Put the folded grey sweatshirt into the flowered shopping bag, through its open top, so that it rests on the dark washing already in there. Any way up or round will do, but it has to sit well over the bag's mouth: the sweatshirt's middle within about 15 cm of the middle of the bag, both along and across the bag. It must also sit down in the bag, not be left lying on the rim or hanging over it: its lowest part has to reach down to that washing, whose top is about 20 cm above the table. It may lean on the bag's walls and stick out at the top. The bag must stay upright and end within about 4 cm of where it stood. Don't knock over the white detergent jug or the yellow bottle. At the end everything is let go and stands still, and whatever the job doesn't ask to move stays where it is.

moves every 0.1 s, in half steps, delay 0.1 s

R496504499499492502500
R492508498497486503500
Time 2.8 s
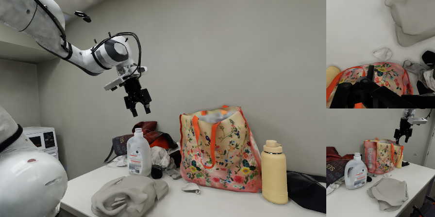C501 R476511426526597505429516568088e407452314

R486516496495474505500
R481522495494466507500
R475528491493456511500
R472532490493450513500
R470534488494448513500
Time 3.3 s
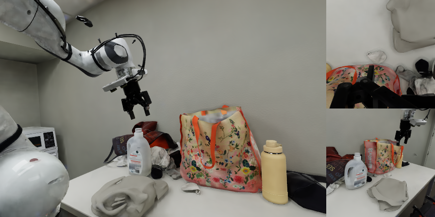C501 R473514425523597504418517555088e408452313

R468534487494446513500
R468534487494446513500
R468532489494446513500
R466532489494446513500
R466534489494446513500
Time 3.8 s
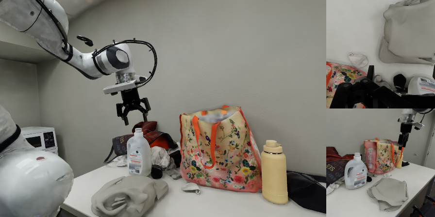C501 R468521423513599503403512522088e411452311

R466536487494446513500
R466538487494446513500
R466538487494446513500
R466540487494444515500
R466542489494444515500
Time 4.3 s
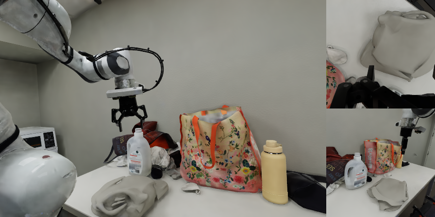C501 R463528421507600501401507492088e414452310

R466544489492446514500
R466546489492446514500
R467548491492446514500
R467550491492446514500
R467552491492446514500
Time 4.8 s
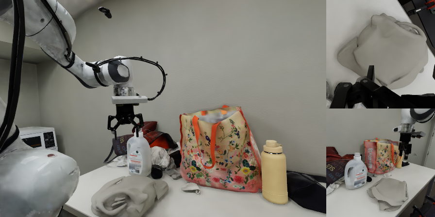C501 R457537419500600495410498456088e417451311

R469556492492446514500
R469558492494446515500
R470560494494448515500
R472562497494448515500
R473566499494448515500
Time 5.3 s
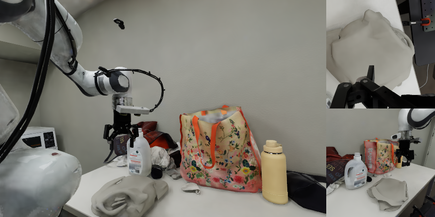C501 R452546417496599488427489433088e421450314

R473568499496448515500
R475570500496450514500
R478566498496454514500
R482556499497460512500
R485546500497468510500
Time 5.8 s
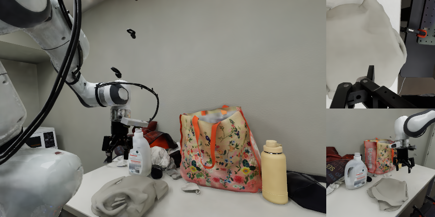C501 R448559415494598480452480415088e424449320

R489538503500474508500
R491532504500480506500
R493526504503482505500
R495522503503486505500
R495520503503486505500
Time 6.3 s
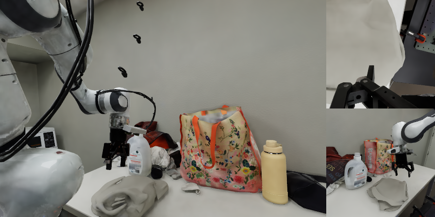C501 R446565415494597477465476409088e425449324

R496520501501486504500
R495520503501488504500
R497514503503490503500
R499510504503494503500
R501504504504496501500
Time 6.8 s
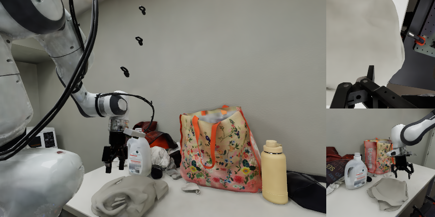C501 R445569414493597475471475408088e426449326

R501502504
R501502504
R501502504
hold
hold
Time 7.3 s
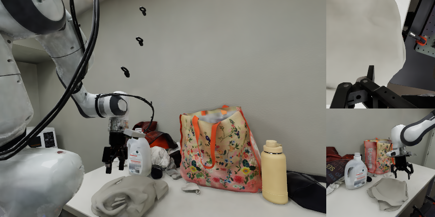C501 R445569415493597476472475407088e426449327

hold
hold
hold
hold
R504522499
R509548498502502501500
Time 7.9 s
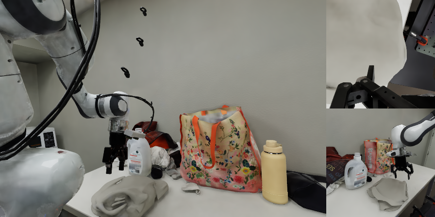C501 R445569415493597477472476407088e426449327

R507572496498502501500
R505588495495502503500
R503582497491500502500
R502570501491500504500
R499552498493500502500
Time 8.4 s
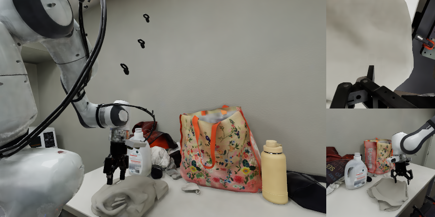C501 R445582413493597476472475407088e427449333

R498540493
R493530486
R491524479502502501500
R493526481516502496500
R493528486529502493500
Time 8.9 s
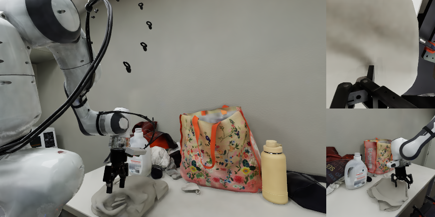C501 R445588412493597476472475407088e428449336

R495518486524502494500
R495518486527502493500
R496518484525502492500
R498522485525502492500
R498520485519502493500
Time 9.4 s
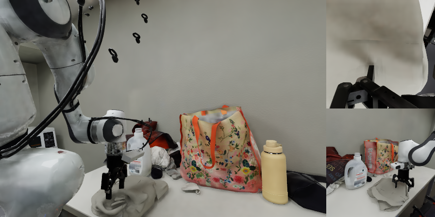C501 R445591412497600493472493404088e427449330

R498522485514502493500
R498524485512502493500
R500526485512504493500
R498522483507504496500
R498518483
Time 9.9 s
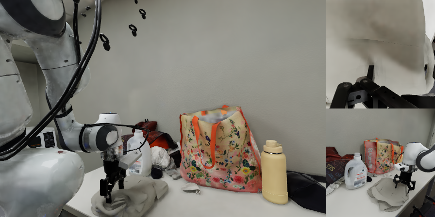C501 R445593413500600507472506404088e426449326

R500514484
R500512484494504498500
R500510484494504498500
R500510484494504498500
R500510485494504498500
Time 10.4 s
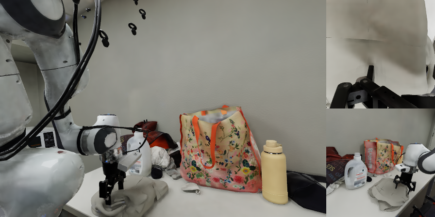C501 R444594413501600508472508404088e426449326

R500510485
R500510485
R502510486
R502510486
R502510492
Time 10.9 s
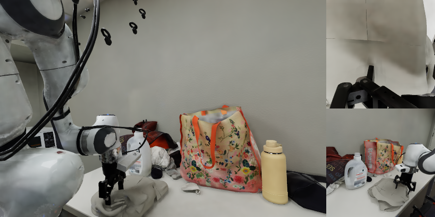C501 R445594413502600508471508405088e426449326

R503510497
R504510499493500502500
R505512503491500502500
R505512503491500502500
R505510503491500502500
R503508503491500502500
R503508503491500502500
R503506503493500502500
R503506503493500502500
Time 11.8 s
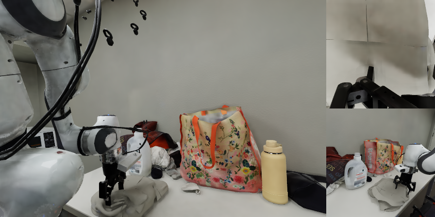C501 R445594413502600507471507405088e426449327

R503506503493500502500
R503506503493500502500
R503506503493500502500
R503504503
R503504503
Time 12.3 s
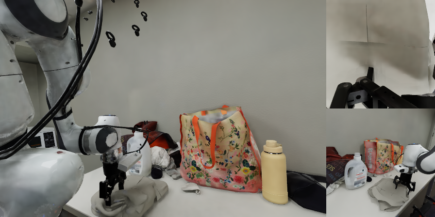C501 R445595412501600504471504404088e426449328

R503502503
R503502503
R503502505
R503500505
R504502507
R504504509496500501500
R506508510495500503500
R506510510493500502500
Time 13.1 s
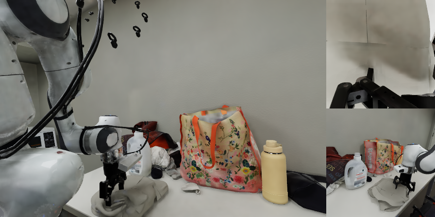C501 R445595412501600503471503404088e426449329

R506510510
R505508512
R505504512
R505502514
R505502514
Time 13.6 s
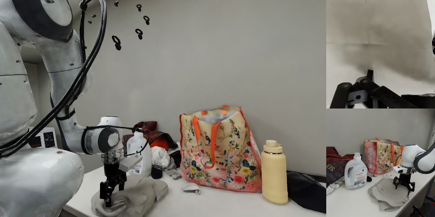C501 R445597412500600500471500404089e427449332

R505500514
R505500514
R505500514
R505500514
R505500514
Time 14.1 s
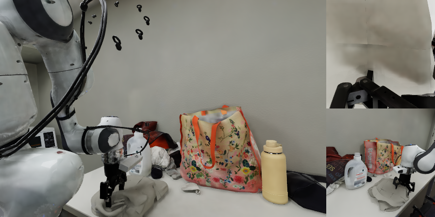C501 R445597412500600500471500404089e427449332

R505500514
R505500514
R505500514
R505500514
R505498514
R505498514
R505498512
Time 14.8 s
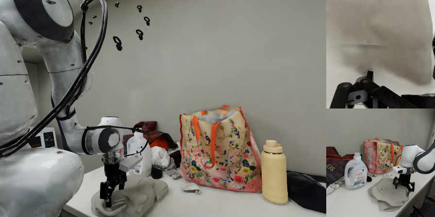C501 R445597412500600500471500404089e427449332

R503498511
R503498511
R503498511
R503498511
R503498511
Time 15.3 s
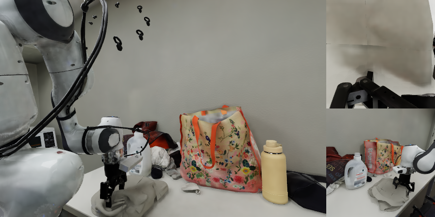C501 R445597412500600499471500404089e427449333

R503498511
R503498511
R503498511
R503496511
R503496511
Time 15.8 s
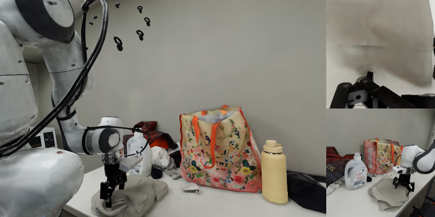C501 R445597412500600499471499404089e427449333

R503496511
R503496511
R502496509
R502496509
R502498507
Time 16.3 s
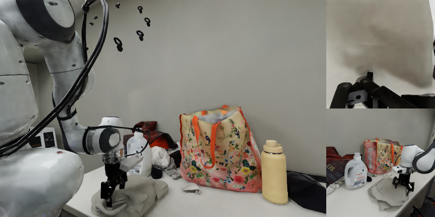C501 R445597413500600499471500404089e427449333

R500498506
R501498504
R499498504
R499498504
R499498504
R499498504502500501460
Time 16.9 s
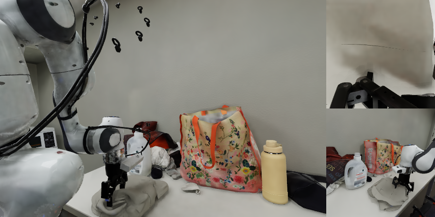C501 R445597413500600500471500404088e427449333

R499498504502500501460
R499498502500500500460
R500500500500500500460
R500500500500500500460
R500500500500500500460
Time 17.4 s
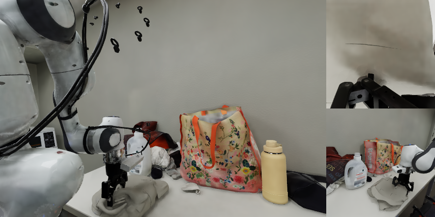C501 R445597414500600500471500404086e427449333

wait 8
R500478500
R500458500
R500422500
R501390496
R502358492
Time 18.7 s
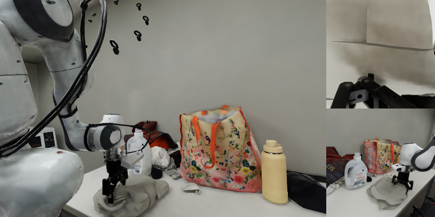C501 R446591415500600500471500404086e426449328

R503338488
R506328485502502499490
R510326484503504497490
R516326486505508495490
R520328487506512491490
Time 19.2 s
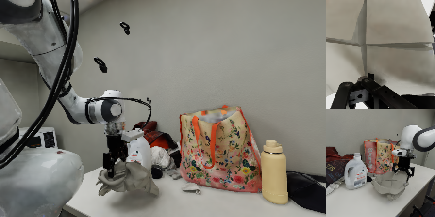C501 R447567417499600501471501404086e423451312

R527332491509516490490
R533334492509520488490
R538336496510522486490
R544336497508524484490
R548338498509526482490
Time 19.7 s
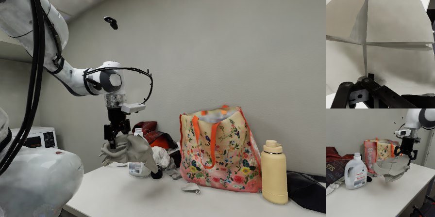C501 R452536420502600510463510408086e419455299

R551340501509526482490
R557342505510528480490
R560344508511530480490
R565346511512534478490
R567348514512534478490
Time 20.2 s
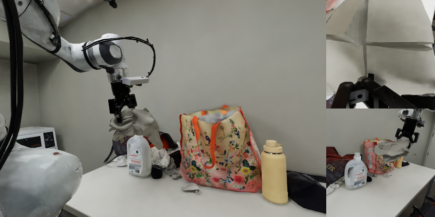C501 R461510424511598519453522415086e417455298

R572352517512536478490
R577354522511536480490
R582358528511538480490
R585360531513538481490
R588364534513538481490
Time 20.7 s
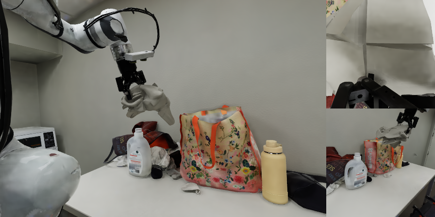C501 R474485430524593527441536428086e416454304

R590366536513536481490
R595366540513538481490
R596366542514538479490
R598368543516540479490
R598370545516538479490
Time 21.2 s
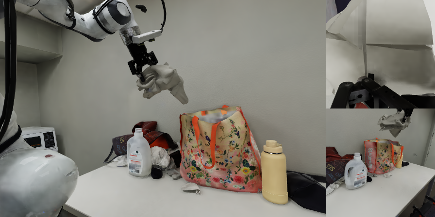C501 R491464438538587532434549444086e419450315

R570402531512530487490
R542436520506522491490
R519462505502514494490
R505472495500512494490
R501474488500510494490
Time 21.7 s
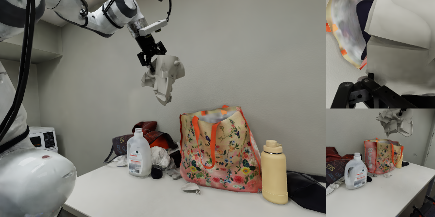C501 R499455444544584533431555452086e422449323

R502478484498510493490
R502482486499508496490
R501490490499506498490
R499496496
hold
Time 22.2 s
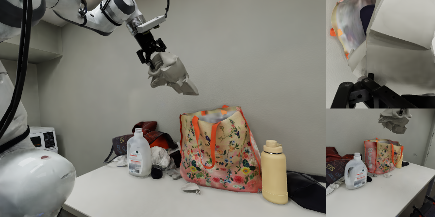C501 R500451442547583531431556455086e422449324

hold
hold
hold
hold
hold
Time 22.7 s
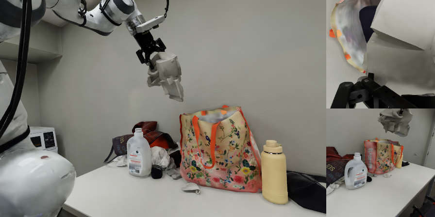C501 R499452442547583530430556455086e422449324

hold
hold
hold
hold
hold
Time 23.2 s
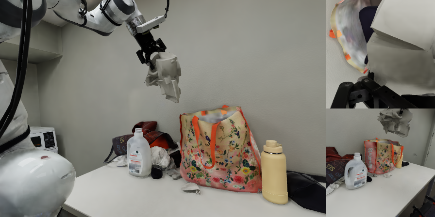C501 R499452442547583530430556455086e422449324

hold
hold
hold
hold
hold
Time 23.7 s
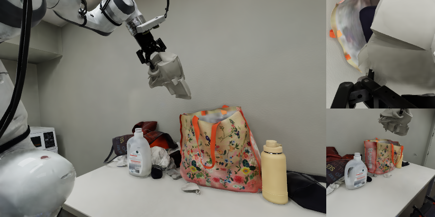C501 R499452442547583530430556455086e422449324

hold
hold
hold
hold
hold
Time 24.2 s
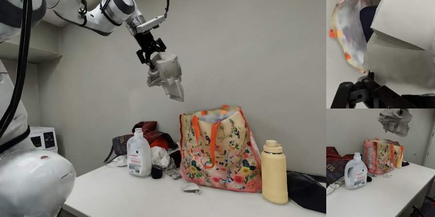C501 R499452442547583530430556455086e422449324

hold
hold
hold
hold
hold
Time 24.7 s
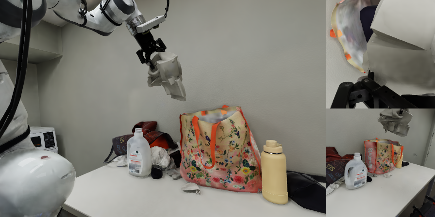C501 R499452442547583530430556455086e422449324

hold
R516500510
R534500521501500498490
R556498538503500497490
R575496553
R571494552
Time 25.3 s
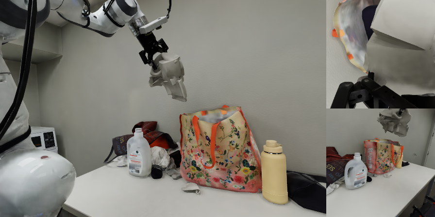C501 R505452445548582532431557456086e424449327

R576492555501500496490
R580492558
R585490560503500495490
R591492563503500495490
R593494564503500495490
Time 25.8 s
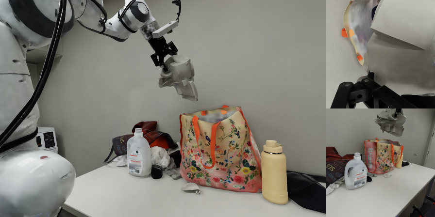C501 R518452455550580533433560457086e431449338

R592496566
R568494549
R567496551503500497490
R568498555
R577500560507500496490
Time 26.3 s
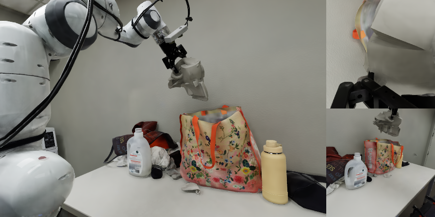C501 R531453464553578533435562457086e438452349

R562500547
R568508549505500497490
R569514551505500497490
R576516555507500498490
R580532558507500498490
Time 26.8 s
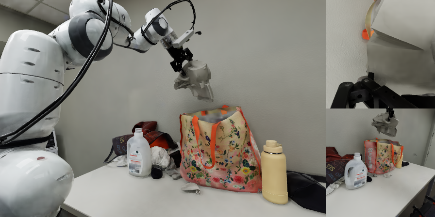C501 R541455472556576534437565458086e444456358

R580544558
R578552556
R568564547
R558572540500498506490
R550578532499500510490
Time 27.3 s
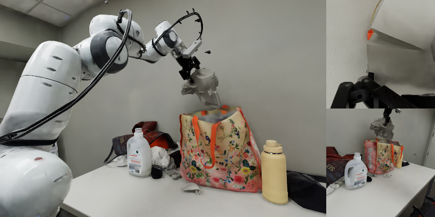C501 R554467482557575535438566458086e452463368

R539582523499500512490
R533584517498500514490
R527588513496500515490
R519562507499500512490
R517564507498500514490
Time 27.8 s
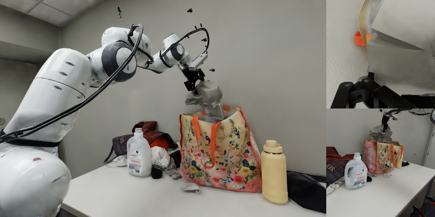C501 R558482485553579532434561456086e456468372

R513568506498500516490
R514582504495500517490
R512566501496500515490
R510572501495500517490
R508576500494500521490
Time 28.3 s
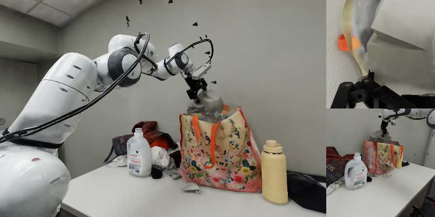C501 R561496487548583528431555454086e460472375

R509586498492500523490
R509564498495500519490
R511570499495500519490
R507574498495500519490
R505580497492500521490
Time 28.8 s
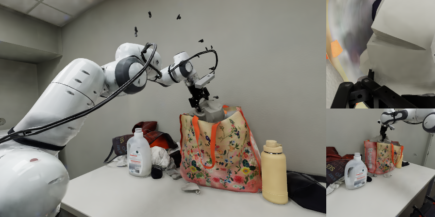C501 R562510488540588524427547451086e463477378

R505564497495502517490
R502556499496502515490
R501548496498502516490
R500542494498502516490
R500538492498502514490
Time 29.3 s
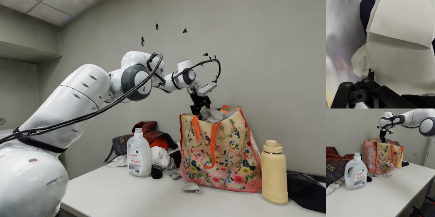C501 R563521488536591521425542449086e466481381

R500534492498502514490
R498530491498502514490
R498528491498500514490
R499528489498500514490
R499530489499502512490
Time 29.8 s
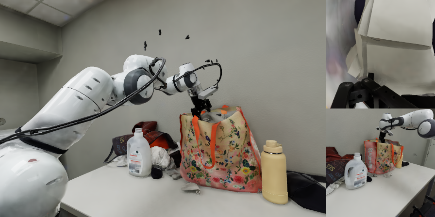C501 R563526489534592520424539448086e467484382

R499532487499502512490
R499528487499502512490
R499524487499502512490
R499520487499502512490
R499520487499502512490
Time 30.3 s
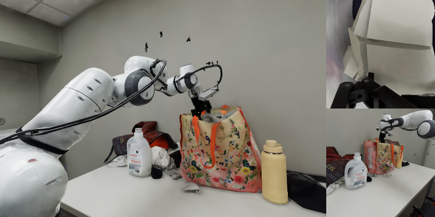C501 R563527489533592519424539448086e468485383

R499520487499502512490
R499520487501502513490
R501518488499502510490
R505516489500502506490
R504512493
